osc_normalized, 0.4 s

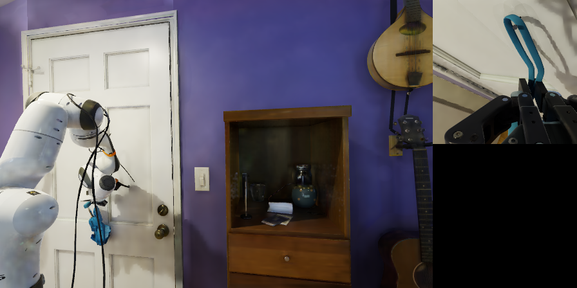R 450 508 -417, 25 87 -43, 59 -48 -65, 12. Camera -155 -722 -97, 84 55 -1, 55 -84 -2

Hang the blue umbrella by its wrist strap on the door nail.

[0.002, 0.004, -0.004, 0.002, -0.017, -0.005, 0.39]
